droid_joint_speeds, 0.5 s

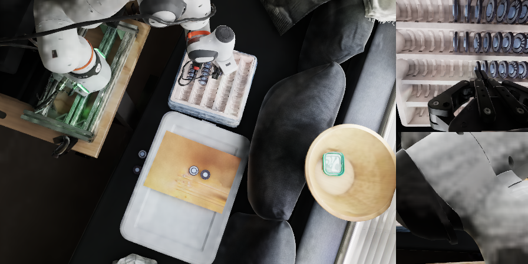R joints 33 54 -1 -120 5 174 23, 433 259 -180, -1 0 -100, -6 100 0, 5. Camera 553 -318 1200, -7 20 -98, 94 34 0

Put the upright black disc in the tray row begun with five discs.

[-0.01, 0.03, 0.00, 0.03, -0.02, 0.00, 0.01, 1.00]
